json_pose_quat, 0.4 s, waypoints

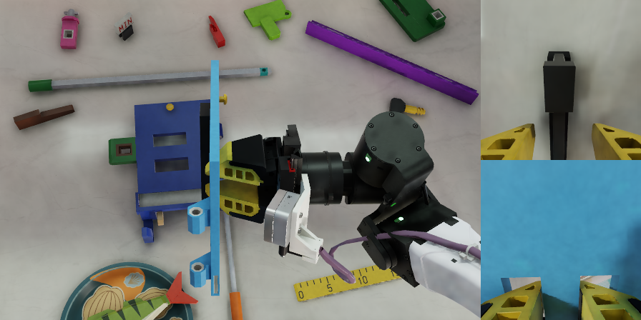R 246 -2 260, 0 100 -1, 50 1 86, 21. L 174 400 34, -1 0 -100, -99 -15 1, 40. Camera 3 2 859, 40 -5 -91, -3 -100 4
{"right": {"position": [0.246, -0.002, 0.260], "rotation": [0.183, -0.186, -0.685, -0.680], "gripper": 0.021}, "left": {"position": [0.174, 0.400, 0.034], "rotation": [0.002, 0.758, -0.652, -0.005], "gripper": 0.040}}

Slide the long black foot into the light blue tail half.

{"right": {"gripper": 0.000}, "left": {"position": [0.177, 0.401, 0.024], "rotation": [-0.001, 0.754, -0.657, -0.007]}}
